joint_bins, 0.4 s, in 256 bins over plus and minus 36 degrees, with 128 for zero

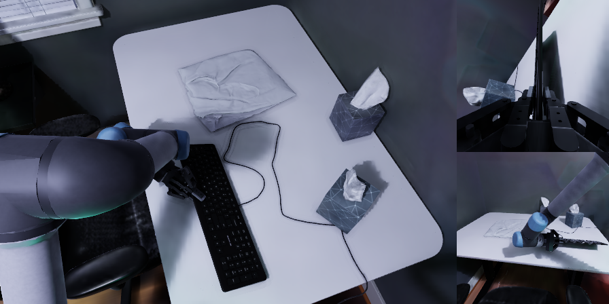R joints -179 -49 99 -82 -144 -139, 465 -60 71, -49 -82 -31, -17 44 -88, 13. Camera 74 -173 961, 52 3 -85, 6 -100 0

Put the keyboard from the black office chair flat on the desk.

128 129 129 125 128 128 158
